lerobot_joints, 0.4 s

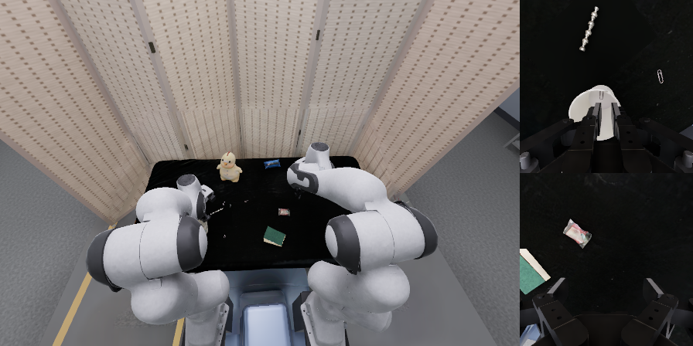R joints -35 -5 40 -138 5 134 -76, 479 -213 210, 0 0 -100, 53 -85 0, 85. L joints 15 -9 -6 -159 -1 151 1, 378 311 129, 0 1 -100, -60 -80 -1, 13. Camera -120 33 1109, 63 -1 -78, -1 -100 1
{"right_j1.pos": -35.3, "right_j2.pos": -5.2, "right_j3.pos": 39.8, "right_j4.pos": -138.1, "right_j5.pos": 4.5, "right_j6.pos": 133.9, "right_j7.pos": -76.1, "right_grip.pos": 100, "left_j1.pos": 15.1, "left_j2.pos": -9.0, "left_j3.pos": -6.3, "left_j4.pos": -159.3, "left_j5.pos": -1.2, "left_j6.pos": 150.6, "left_j7.pos": 1.3, "left_grip.pos": 15}

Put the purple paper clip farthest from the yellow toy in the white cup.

{"right_j1.pos": -35.3, "right_j2.pos": -5.2, "right_j3.pos": 39.8, "right_j4.pos": -138.1, "right_j5.pos": 4.5, "right_j6.pos": 133.9, "right_j7.pos": -76.1, "right_grip.pos": 100, "left_j1.pos": 8.9, "left_j2.pos": -16.1, "left_j3.pos": -13.6, "left_j4.pos": -167.8, "left_j5.pos": -7.7, "left_j6.pos": 151.6, "left_j7.pos": -14.3, "left_grip.pos": 17}
